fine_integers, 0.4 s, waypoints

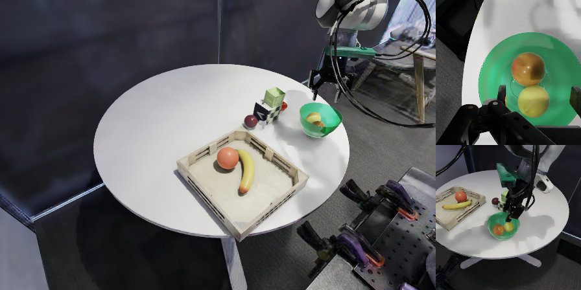R 523 -253 135, -28 32 -91, 74 67 0, 73. Camera 216 478 597, 55 -44 -71, -61 -79 1
52322,-25303,13463,-11083,-24994,-2499,7335

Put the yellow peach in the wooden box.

49727,-22125,2960,-12292,-25657,-1957,7392
